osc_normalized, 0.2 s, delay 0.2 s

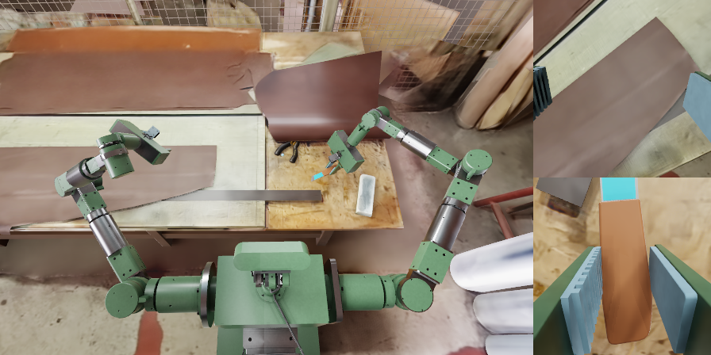R 506 -266 74, -12 29 -95, 92 40 1, 28. L 458 365 332, 56 -3 -83, -53 -78 -33, 86. Camera -118 14 1136, 48 -1 -88, -1 -100 0

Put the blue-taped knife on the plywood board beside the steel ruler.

[0.049, 0.134, -0.187, 0.009, 0.005, -0.242, 0.72, 0.000, 0.000, 0.000, 0.000, 0.000, 0.000, -1.00]
